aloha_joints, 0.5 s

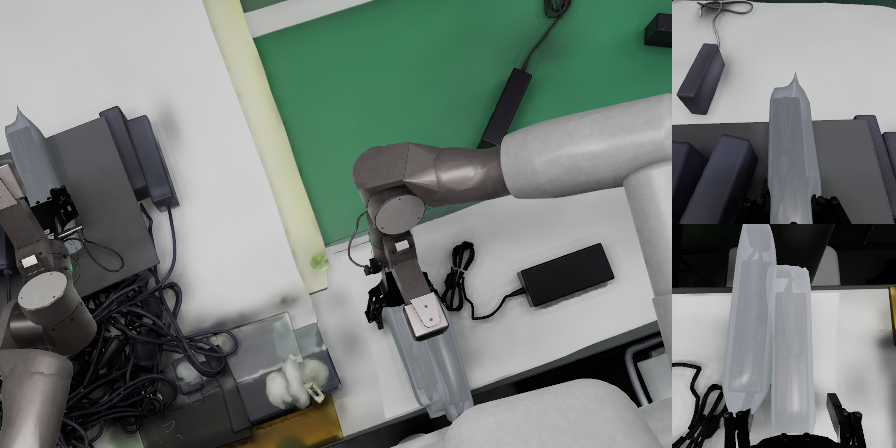R joints 92 8 -129 -82 25 -33 62, 248 -14 20, -49 2 -87, 4 100 0, 70. L joints -75 75 96 -99 -99 15 27, 561 418 131, 79 5 -61, 6 -100 0, 32. Camera 141 131 1255, 21 -7 -97, -33 -94 0
[-1.302, 1.317, 1.671, -1.725, -1.730, 0.257, 0.473, 0.46, 1.605, 0.146, -2.245, -1.430, 0.436, -0.569, 1.088, 0.99]

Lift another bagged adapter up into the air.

[-1.302, 1.317, 1.671, -1.725, -1.730, 0.257, 0.473, 0.00, 1.605, 0.147, -2.245, -1.438, 0.439, -0.570, 1.088, 0.99]
